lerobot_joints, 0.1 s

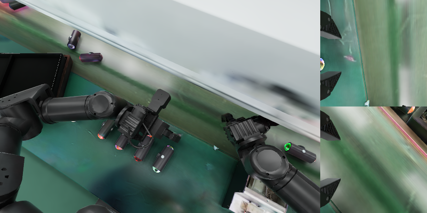R joints -73 -46 92 -111 -147 -25 -69, 500 -137 71, 34 3 -94, -61 -75 -24, 75. L joints -37 52 -52 -125 130 35 72, 372 66 71, 27 -28 -92, -17 -95 25, 65. Camera 178 -1 780, 36 20 -91, 49 -87 0
{"right_j1.pos": -73.3, "right_j2.pos": -46.0, "right_j3.pos": 92.1, "right_j4.pos": -111.2, "right_j5.pos": -147.4, "right_j6.pos": -24.6, "right_j7.pos": -69.3, "right_grip.pos": 70, "left_j1.pos": -37.5, "left_j2.pos": 51.8, "left_j3.pos": -52.4, "left_j4.pos": -124.7, "left_j5.pos": 129.5, "left_j6.pos": 35.2, "left_j7.pos": 71.5, "left_grip.pos": 61}

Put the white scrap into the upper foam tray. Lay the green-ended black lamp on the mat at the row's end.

{"right_j1.pos": -73.1, "right_j2.pos": -46.1, "right_j3.pos": 92.4, "right_j4.pos": -108.9, "right_j5.pos": -145.8, "right_j6.pos": -28.9, "right_j7.pos": -70.7, "right_grip.pos": 71, "left_j1.pos": -40.4, "left_j2.pos": 46.1, "left_j3.pos": -54.6, "left_j4.pos": -119.9, "left_j5.pos": 130.0, "left_j6.pos": 36.4, "left_j7.pos": 73.8, "left_grip.pos": 61}
